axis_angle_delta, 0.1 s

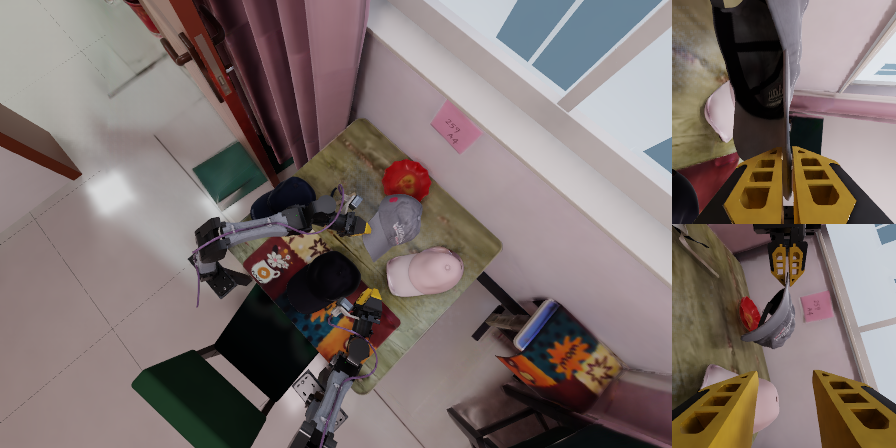R 375 -156 224, 86 51 -3, 17 -23 96, 41. L 500 -7 244, 55 -78 -29, 17 -23 96, 4. Camera 275 -113 1256, 16 18 -97, 73 -68 -1

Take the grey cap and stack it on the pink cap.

right position: 3.1 1.5 2.9; rotation: 0.82 -0.51 -0.26 16.3; gripper: 4.2
left position: 1.3 -2.3 3.8; rotation: -0.91 -0.19 -0.38 17.2; gripper: 0.0
